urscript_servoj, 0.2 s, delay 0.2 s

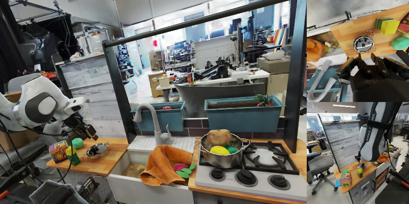R joints 36 51 -17 -115 12 184 26, 627 173 213, 38 -6 -92, 18 98 1, 45. Camera 188 -407 537, 85 42 -31, 38 -90 -20
servoj([0.6293, 0.8966, -0.2913, -2.0084, 0.2160, 3.2079, 0.4459])
rq_move(126)

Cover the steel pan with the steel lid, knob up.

servoj([0.6734, 0.6180, -0.3771, -2.1831, 0.1909, 3.0960, 0.3834])
rq_move(125)
